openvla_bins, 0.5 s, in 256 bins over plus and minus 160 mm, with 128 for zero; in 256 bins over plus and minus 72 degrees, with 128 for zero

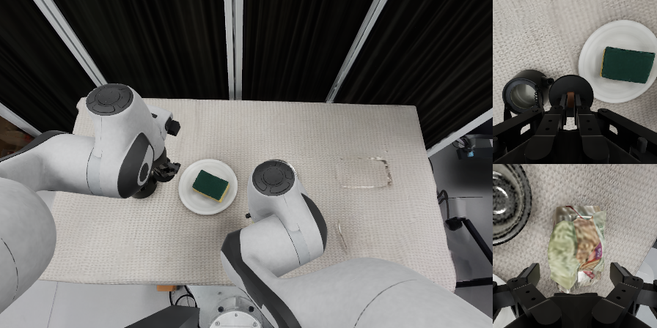R 53 165 754, 3 44 90, 39 82 -41, 85. L -221 18 739, -4 36 93, 94 32 -9, 8. Camera 849, 3 -36 -93

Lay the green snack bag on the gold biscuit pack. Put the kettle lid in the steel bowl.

226 128 111 128 128 128 255 231 131 146 128 132 136 0
